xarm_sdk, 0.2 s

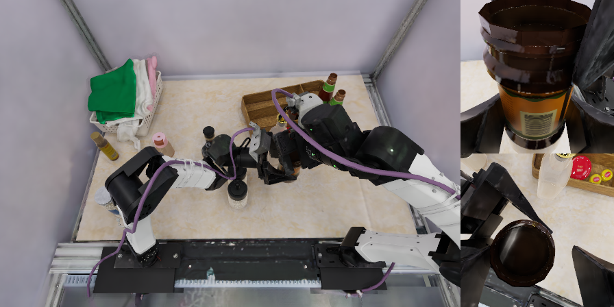R 208 -126 292, 64 30 -71, 43 -90 1, 87. L 205 -127 216, -16 -97 16, -99 17 2, 61. Camera -110 22 860, 49 3 -87, 0 -100 -4
right.set_servo_cartesian([208.4, -125.7, 291.8, 178.9, -44.7, 26.4])
right.set_gripper_position(841)
left.set_servo_cartesian([205.4, -127.2, 216.3, 7.1, -80.8, 73.2])
left.set_gripper_position(582)

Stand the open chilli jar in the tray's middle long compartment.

right.set_servo_cartesian([208.8, -116.9, 281.3, 179.1, -43.6, 28.4])
right.set_gripper_position(848)
left.set_servo_cartesian([205.3, -127.2, 216.4, 6.9, -80.7, 73.5])
left.set_gripper_position(456)
